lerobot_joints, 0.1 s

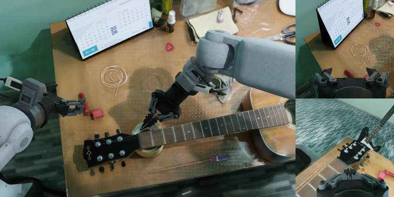R joints 10 57 -76 76 32 22 -58, 382 22 108, -35 68 -65, 78 59 19, 1. L joints 18 -24 40 -105 -71 35 -8, 509 199 126, 50 -35 -79, -57 -82 0, 89. Camera 138 47 1092, 31 -5 -95, -16 -99 0
{"right_j1.pos": 10.2, "right_j2.pos": 56.9, "right_j3.pos": -75.6, "right_j4.pos": 75.9, "right_j5.pos": 32.4, "right_j6.pos": 22.0, "right_j7.pos": -57.5, "right_grip.pos": 2, "left_j1.pos": 17.8, "left_j2.pos": -24.4, "left_j3.pos": 39.8, "left_j4.pos": -105.4, "left_j5.pos": -70.5, "left_j6.pos": 35.1, "left_j7.pos": -8.4, "left_grip.pos": 99}

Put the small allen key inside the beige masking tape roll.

{"right_j1.pos": 8.1, "right_j2.pos": 58.4, "right_j3.pos": -76.2, "right_j4.pos": 72.7, "right_j5.pos": 31.3, "right_j6.pos": 23.8, "right_j7.pos": -56.5, "right_grip.pos": 0, "left_j1.pos": 17.8, "left_j2.pos": -24.4, "left_j3.pos": 39.8, "left_j4.pos": -105.4, "left_j5.pos": -70.5, "left_j6.pos": 35.1, "left_j7.pos": -8.4, "left_grip.pos": 100}
